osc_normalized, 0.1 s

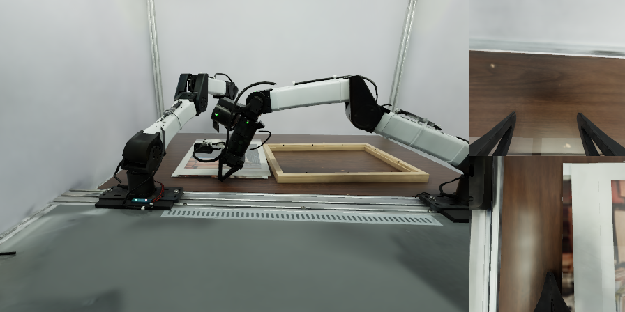R 117 208 14, 0 42 -91, 100 2 1, 0. L 627 235 46, 56 0 -83, 4 -100 2, 87. Camera -560 130 303, 95 6 -31, 6 -100 0

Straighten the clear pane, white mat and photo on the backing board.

[0.023, 0.005, 0.005, 0.016, -0.004, -0.001, 1.00, 0.003, 0.000, 0.001, 0.000, 0.000, 0.000, -0.87]
